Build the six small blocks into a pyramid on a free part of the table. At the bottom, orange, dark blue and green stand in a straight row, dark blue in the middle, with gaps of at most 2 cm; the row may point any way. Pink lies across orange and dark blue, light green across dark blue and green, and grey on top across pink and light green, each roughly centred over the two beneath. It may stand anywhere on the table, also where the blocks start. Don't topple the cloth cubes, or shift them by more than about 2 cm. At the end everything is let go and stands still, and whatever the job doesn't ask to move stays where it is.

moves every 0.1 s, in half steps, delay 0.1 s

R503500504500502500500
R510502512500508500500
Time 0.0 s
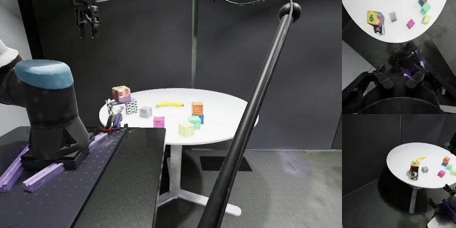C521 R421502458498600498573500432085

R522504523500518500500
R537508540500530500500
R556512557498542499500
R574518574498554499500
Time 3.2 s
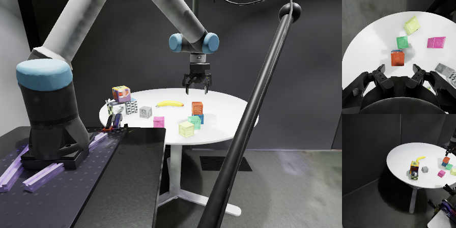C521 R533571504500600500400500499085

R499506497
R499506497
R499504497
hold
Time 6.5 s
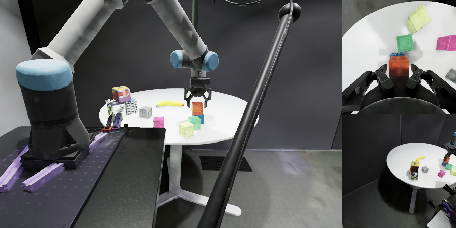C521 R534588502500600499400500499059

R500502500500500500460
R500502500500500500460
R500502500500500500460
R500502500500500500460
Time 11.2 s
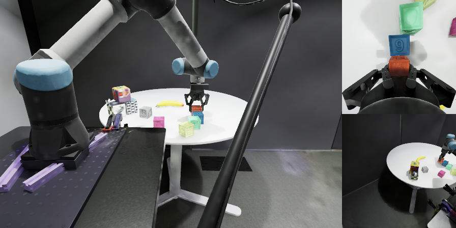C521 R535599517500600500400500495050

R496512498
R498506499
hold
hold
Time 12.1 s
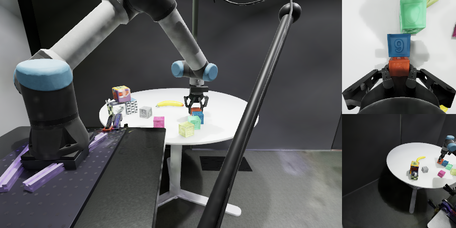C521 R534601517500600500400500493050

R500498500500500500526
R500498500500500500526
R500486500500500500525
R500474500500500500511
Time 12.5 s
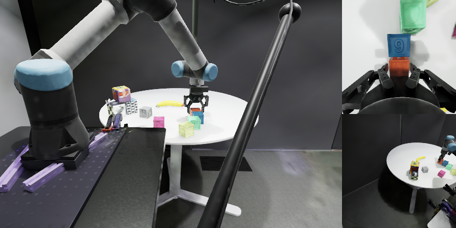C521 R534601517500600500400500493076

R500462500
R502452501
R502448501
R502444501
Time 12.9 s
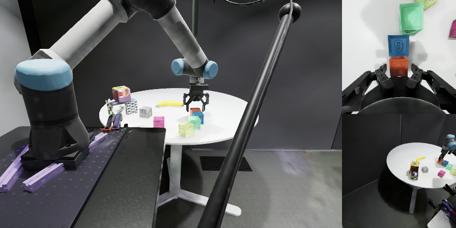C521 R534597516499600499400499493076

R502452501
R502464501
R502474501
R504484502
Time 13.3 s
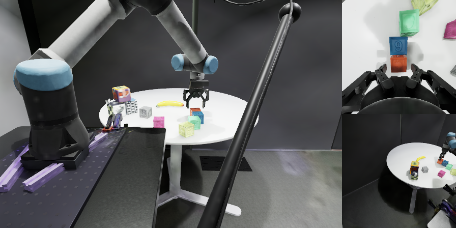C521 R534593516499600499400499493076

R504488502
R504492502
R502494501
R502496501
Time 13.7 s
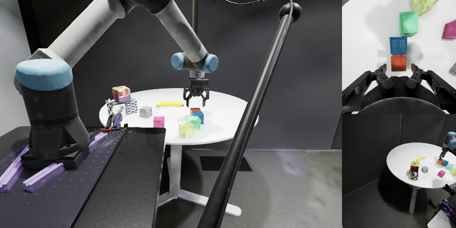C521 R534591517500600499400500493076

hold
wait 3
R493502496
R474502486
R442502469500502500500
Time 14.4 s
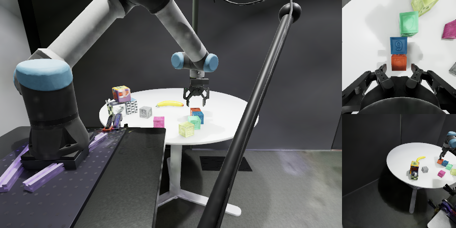C521 R534591516500600500400500493076

R406500447
R370498426500504500500
R340498405
R318496387500506500500
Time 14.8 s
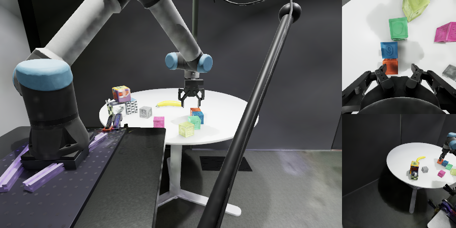C521 R522591510500600500400500494076

R304496375
R305496369
R316496373500504500500
R340498388
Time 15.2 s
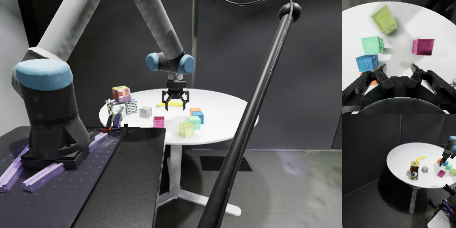C521 R500590495500600500400500496076

R377498412
R418500441
R451500465
R474500481
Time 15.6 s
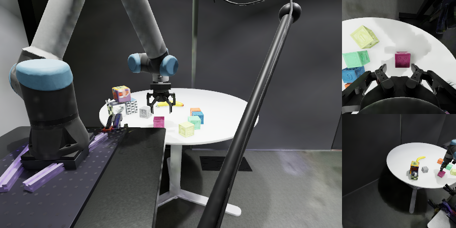C521 R486590486500600500400500497076

R485502490
R491502495
R495502497
hold
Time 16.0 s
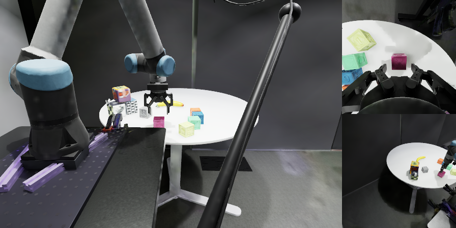C521 R484590484500600500400500497076

hold
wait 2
R504524502
R504568502
R502590501
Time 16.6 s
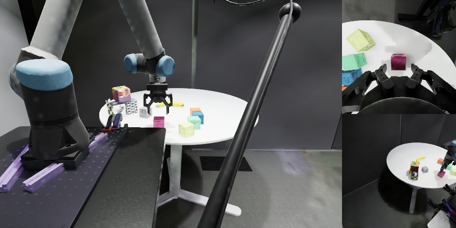C521 R484591484500600500400500497076

R503580499
R501560498
R501536498
R501520498
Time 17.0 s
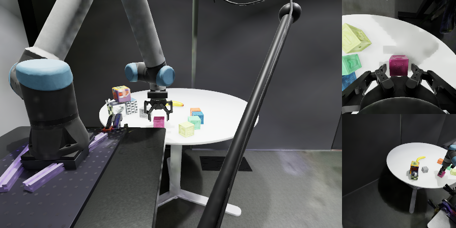C521 R484600484500600500400500497076

R501512498
R501506498
R501504498
hold
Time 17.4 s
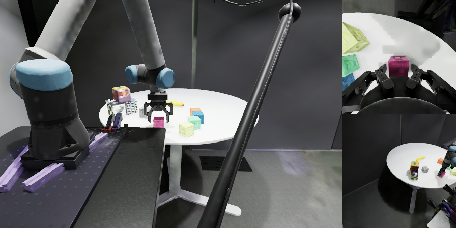C521 R484601484500600500400500497076

hold
hold
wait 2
R499498502500502500460
R499500502500502500460
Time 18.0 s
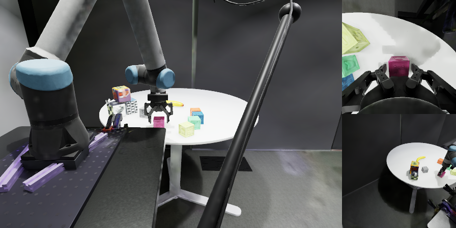C521 R484601484500600500400500497076

R499500502500502500460
hold
R500500500500500500460
R500500500500500500460
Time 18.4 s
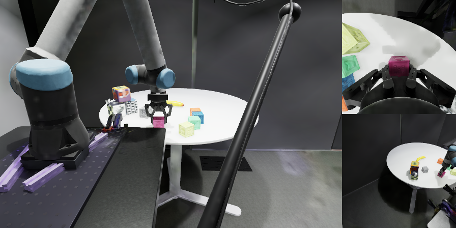C521 R485601484500600500400500498050

R500500500500500500460
R500500500500500500460
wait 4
R500488500
R500476500
R500464500
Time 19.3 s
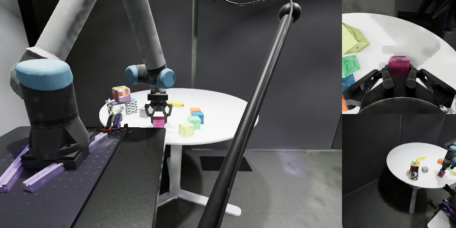C521 R485601484500600500400500498050

R500456500
R500450500
R500454500
R498454499
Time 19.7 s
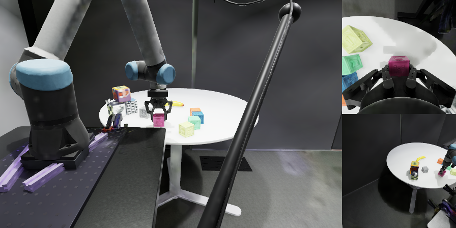C521 R485596484500600500400500498050

R498452499
R498450499
R498450499
R500448500
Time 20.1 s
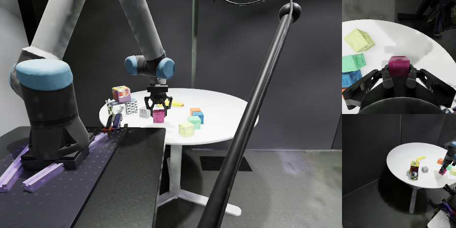C521 R484591484500600500400500498050

R500454500
R500464500
R501476503
R501486503
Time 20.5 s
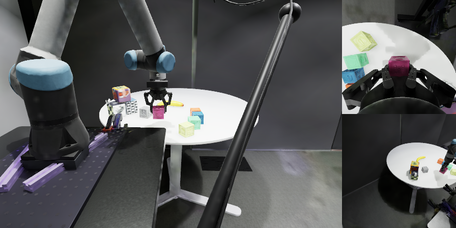C521 R484586484500600500400500498050

R501492503
R502494501
R502494501
R502496501
hold
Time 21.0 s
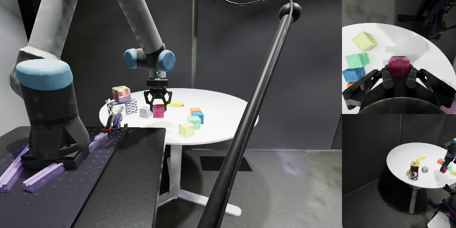C521 R484585484500600500400500498050

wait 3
R512500507
R542500527
R587498553500496500490
R637500580
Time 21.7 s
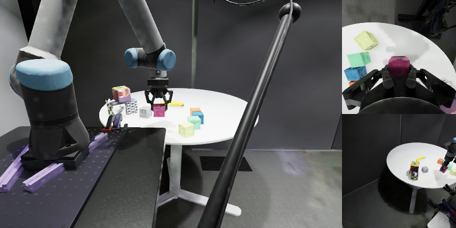C521 R487584486500600500400500498050

R681500599499494502490
R712502608499494502490
R724502606499494502490
R718504596499494502490
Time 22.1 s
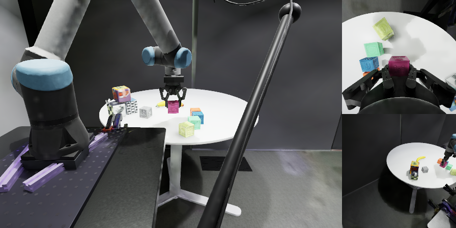C521 R509583499500600500400500495050

R692504578499494502490
R647506556
R598508534
R556510518
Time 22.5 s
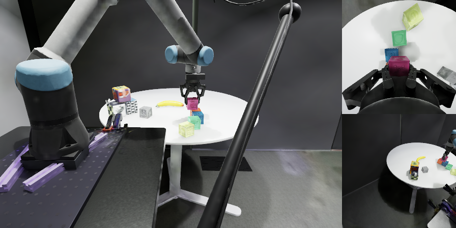C521 R531583508500600500400500493050

R528510508
R512510502
R503508499
R499506497
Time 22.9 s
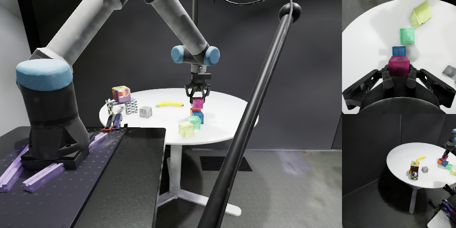C521 R535583509500600500400500493050

R495504497
R495502497
R495500497
R496500498
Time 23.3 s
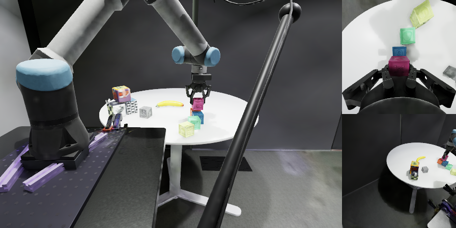C521 R535584509499600500400499493050

hold
R499496502
R499494502
R501494503
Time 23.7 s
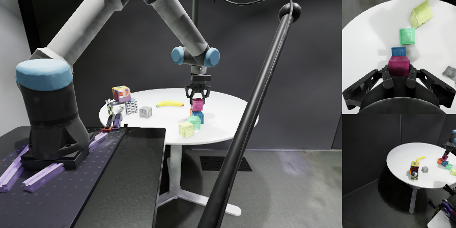C521 R535585509499600500400499493050

R501494503
R501496503
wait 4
R502506501
R502518501
R500526500
R500526500
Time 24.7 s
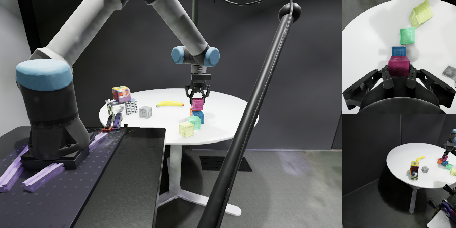C521 R535584509500600500400500493050

R498522499
R497518496
R497514496
R497514496
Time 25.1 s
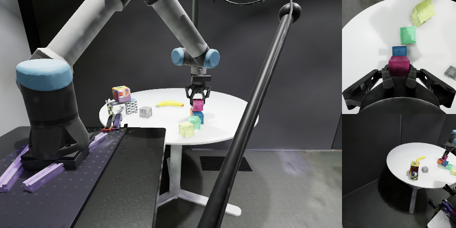C521 R535586509500600500400500493050

R496514495
R497512496
R497510496
R499506497
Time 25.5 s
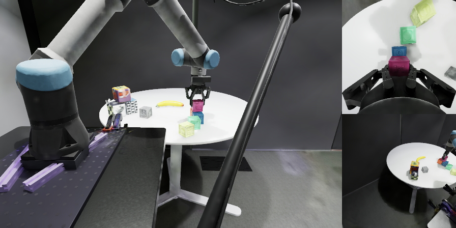C521 R535587509500600500400500493050

hold
hold
hold
hold
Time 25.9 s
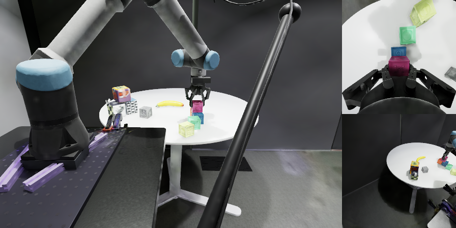C521 R535588509499600500400499493050

hold
R500496500501500498526
R500496500501500498526
R500496500501500498526
R502494501500500500526
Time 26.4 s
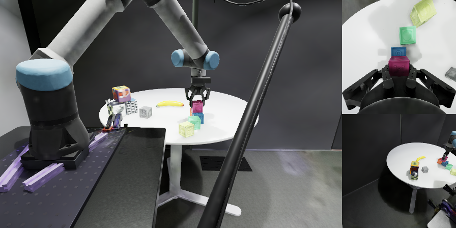C521 R535588509500600500400500493050

R502482501500500500525
R502470501500500500511
R501460503
R501454503
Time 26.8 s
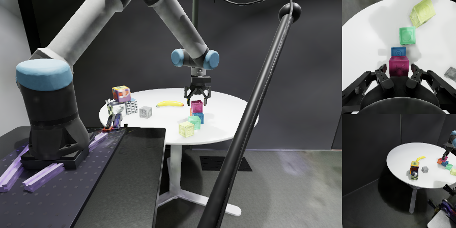C521 R534586509500600500400500493076

R501450503
R501448503
R501456503
R501466503
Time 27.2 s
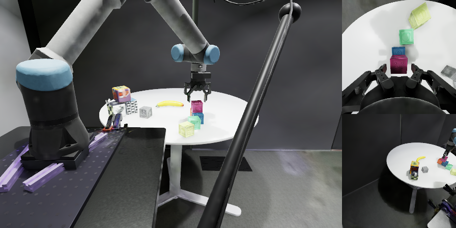C521 R534581509500600500400500493076

R502478501
R503486504
R503490504
R503494504
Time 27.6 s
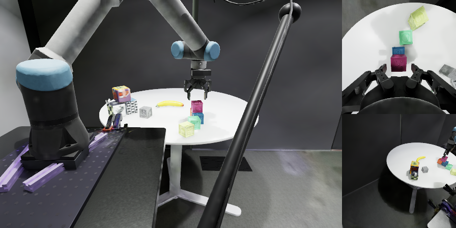C521 R534578509500600500400500493076

R501494503
R501496503
hold
hold
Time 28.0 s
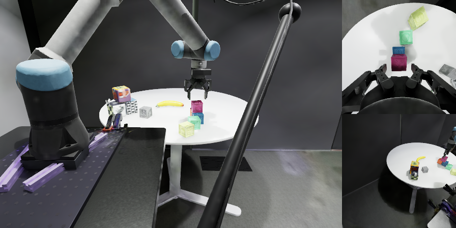C521 R535578509500600500400500493076

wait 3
R495502468500496500500
R482506402500490500500
R463508335500484500500
R454510319500484500500
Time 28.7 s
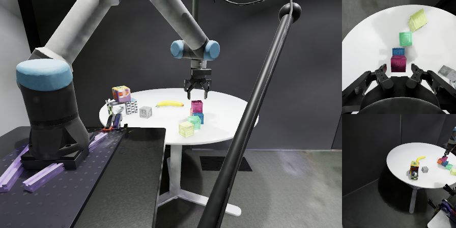C521 R534578503500600500400500490076

R461508352500488500500
R470506400500492500500
R483504443
R491504470
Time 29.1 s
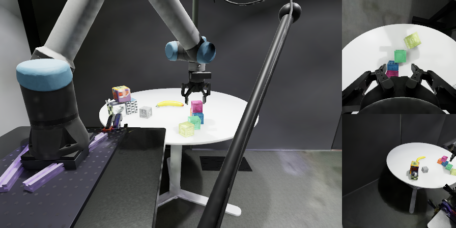C521 R529578487500600500401500485076

R497504485
R498504492
R500502496
hold
